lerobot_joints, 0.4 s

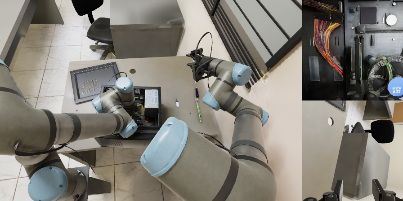R joints 45 -112 141 -153 -40 -140, 496 -322 388, 79 31 -53, 49 20 85, 46. L joints 33 -76 129 -143 -92 -140, 344 8 107, 0 0 -100, 99 -13 0, 3. Camera -60 -14 980, 48 -12 -87, -13 -99 6
{"right_j1.pos": 45.5, "right_j2.pos": -112.0, "right_j3.pos": 140.9, "right_j4.pos": -152.9, "right_j5.pos": -40.4, "right_j6.pos": -139.8, "right_grip.pos": 52, "left_j1.pos": 32.5, "left_j2.pos": -76.4, "left_j3.pos": 129.2, "left_j4.pos": -143.4, "left_j5.pos": -91.5, "left_j6.pos": -140.3, "left_grip.pos": 3}

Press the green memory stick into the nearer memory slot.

{"right_j1.pos": 45.5, "right_j2.pos": -112.0, "right_j3.pos": 140.9, "right_j4.pos": -152.9, "right_j5.pos": -40.4, "right_j6.pos": -139.8, "right_grip.pos": 52, "left_j1.pos": 32.6, "left_j2.pos": -75.1, "left_j3.pos": 130.1, "left_j4.pos": -145.5, "left_j5.pos": -91.5, "left_j6.pos": -140.4, "left_grip.pos": 0}
